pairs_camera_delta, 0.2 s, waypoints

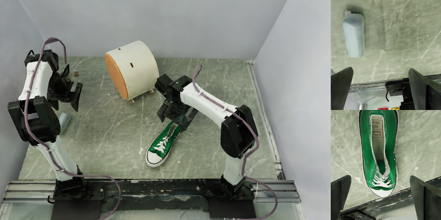R 33 62 942, 5 43 90, 84 47 -27, 85. L -423 -11 946, 4 50 87, 99 7 -8, 81. Camera 953, 3 -52 -85

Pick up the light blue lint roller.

R: position x=-8 y=+9 z=+14 rotation rx=-2.6 ry=-1.2 rz=+3.1 | L: position x=-52 y=+12 z=+23 rotation rx=-1.7 ry=-1.3 rz=+5.4 grip=+1
